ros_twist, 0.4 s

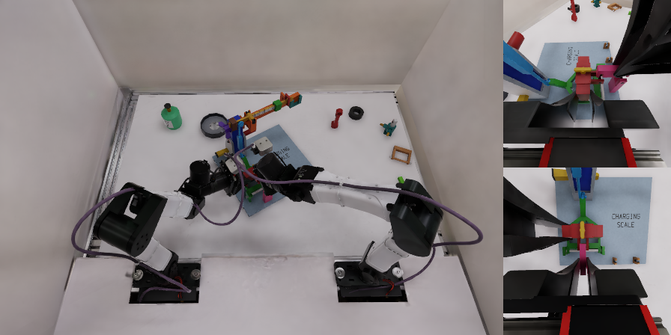R 262 3 114, 61 34 -72, 50 -87 1, 12. L 296 65 82, 48 -84 -26, -87 -49 0, 24. Camera -169 41 950, 50 1 -87, -1 -100 -1

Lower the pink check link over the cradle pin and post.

right_twist: {linear: {x: 0.000, y: 0.000, z: -0.003}, angular: {x: 0.00, y: 0.00, z: 0.01}}
right_gripper: {position: 0.000}
left_twist: {linear: {x: 0.000, y: 0.000, z: 0.000}, angular: {x: 0.00, y: 0.00, z: 0.00}}
left_gripper: {position: 0.000}
